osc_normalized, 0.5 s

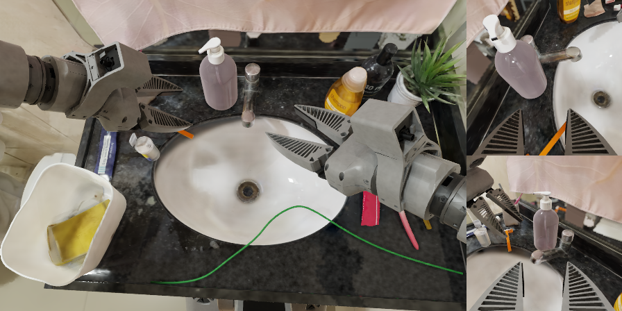R 540 -22 121, 58 62 -54, 73 -69 -1, 62. L 593 183 75, 32 -49 -81, -93 -33 -16, 65. Camera 332 44 550, 33 5 -94, 5 -100 -4

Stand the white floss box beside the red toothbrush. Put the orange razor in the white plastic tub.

[-0.206, 0.737, -0.180, 0.031, -0.027, 0.286, 0.04, -0.037, 0.143, 0.018, 0.627, 0.168, -0.579, 0.33]
